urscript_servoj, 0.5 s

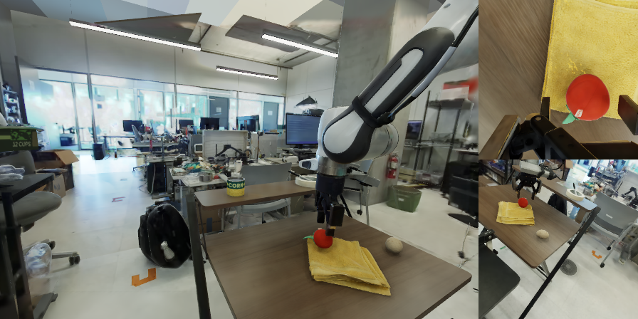R joints 5 45 0 -100 -2 146 -56, 652 58 81, 0 0 -100, -89 46 0, 72. Camera 266 513 372, 90 -39 -17, -39 -92 3
servoj([0.0793, 0.7878, 0.0058, -1.7507, -0.0305, 2.5484, -0.9815])
rq_move(49)

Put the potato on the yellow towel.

servoj([-0.1251, 0.6433, 0.0922, -1.9157, -0.1059, 2.5551, -1.4798])
rq_move(50)
